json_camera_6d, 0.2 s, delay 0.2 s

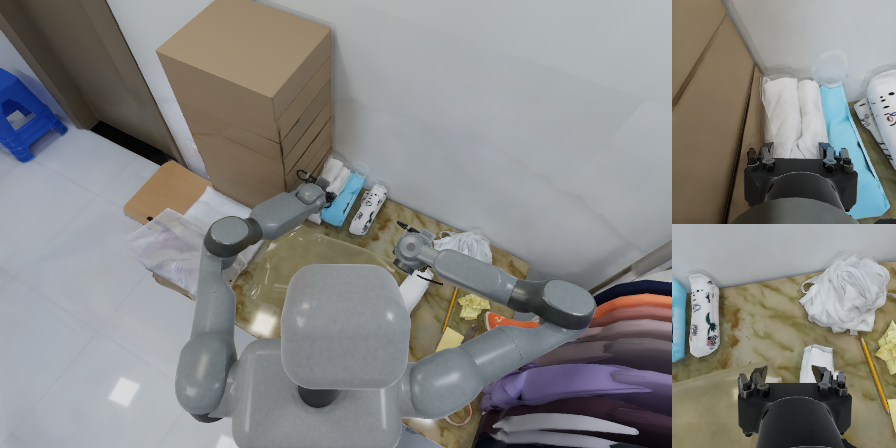R 243 119 1313, 13 15 98, 82 54 -19, 72. L -40 -139 1527, 15 -24 96, 83 55 1, 65. Camera 1359, 2 -50 -87
{"right": {"position": [0.243, 0.119, 1.313], "rotation": [0.554, -0.830, 0.057, 0.822, 0.536, -0.192], "gripper": 0.072}, "left": {"position": [-0.040, -0.139, 1.527], "rotation": [0.530, -0.798, -0.288, 0.834, 0.551, 0.008], "gripper": 0.065}}

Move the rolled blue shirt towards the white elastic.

{"right": {"position": [0.235, 0.059, 1.311], "rotation": [0.531, -0.847, 0.020, 0.841, 0.524, -0.134], "gripper": 0.077}, "left": {"position": [-0.033, -0.149, 1.492], "rotation": [0.526, -0.795, -0.303, 0.835, 0.550, 0.006], "gripper": 0.024}}
